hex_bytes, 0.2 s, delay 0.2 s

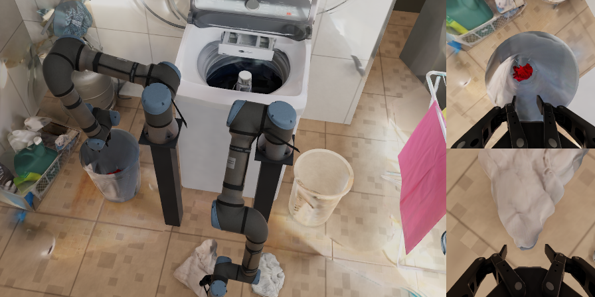R 7 2196 640, -8 99 14, 86 0 51, 87. L -603 1813 1330, 6 100 1, 74 -5 67, 50. Camera 2264, 2 80 59, 100 -3 0

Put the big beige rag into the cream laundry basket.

7FD7FD8648008008000008008008008008008006EE
